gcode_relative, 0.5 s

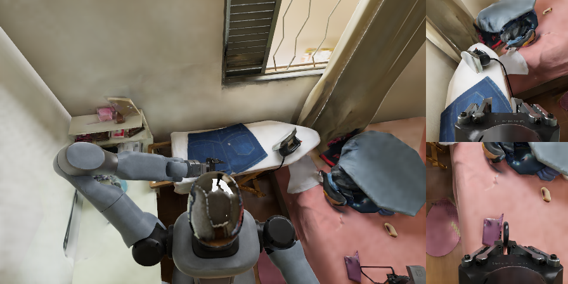R -135 -727 373, 30 -25 -92, -7 -97 24, 7. L 361 -77 481, 32 -72 -61, -87 3 -49, 34. Camera -152 16 1485, 55 -4 -83, -7 -100 0

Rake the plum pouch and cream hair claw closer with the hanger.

T1 G91 G1 X0.5 Y-25.2 Z59.0 A-2.3 B-0.1 C-1.0 S0.0
T2 G91 G1 X0.0 Y0.0 Z0.0 A0.0 B0.0 C0.0 S35.1
